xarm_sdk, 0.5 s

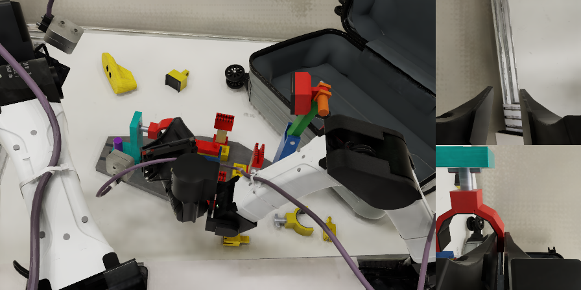R 266 162 145, 95 33 -1, 1 0 100, 7. L 219 410 239, 75 23 -62, -11 -88 -46, 29. Camera -252 190 710, 63 -15 -76, -8 -99 13
right.set_servo_cartesian([266.1, 162.2, 145.0, 90.6, 0.1, 109.0])
right.set_gripper_position(66)
left.set_servo_cartesian([219.4, 409.9, 239.2, -143.6, -39.6, -32.1])
left.set_gripper_position(287)

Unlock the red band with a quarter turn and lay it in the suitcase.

right.set_servo_cartesian([266.7, 156.0, 170.7, 92.0, 0.2, 110.2])
right.set_gripper_position(0)
left.set_servo_cartesian([219.5, 409.9, 239.4, -143.6, -39.7, -32.1])
left.set_gripper_position(292)
